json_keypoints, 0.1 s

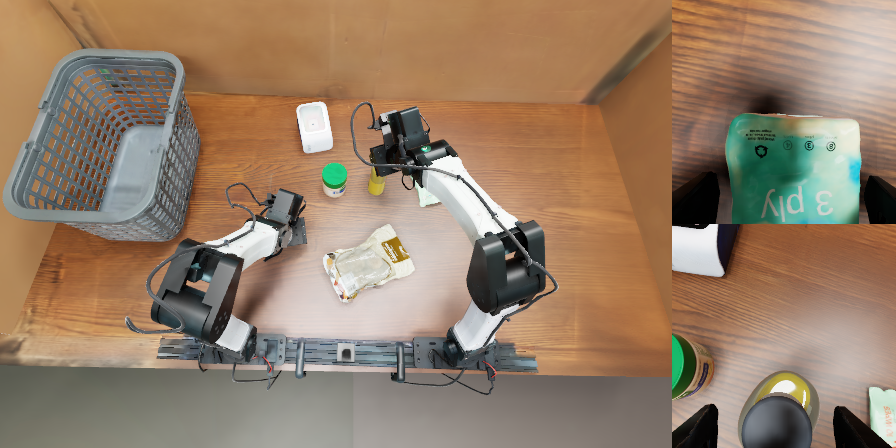R 453 -76 165, 54 21 -81, 36 -93 0, 55. L 300 176 19, 37 6 -93, 15 -99 0, 71. Camera -41 38 943, 37 0 -93, 2 -100 1
{"right": {"points": [387.5, -100.9, 262.6, 439.1, -40.7, 164.9, 466.2, -111.0, 165.0]}, "left": {"points": [255.4, 168.7, 129.9, 306.3, 130.6, 18.4, 292.9, 220.7, 18.6]}}

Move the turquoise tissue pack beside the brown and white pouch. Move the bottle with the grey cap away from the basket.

{"right": {"points": [391.1, -101.0, 250.7, 441.5, -47.0, 151.0, 464.5, -106.5, 150.8]}, "left": {"points": [256.4, 167.2, 130.4, 307.6, 136.4, 19.1, 295.3, 214.4, 19.9]}}
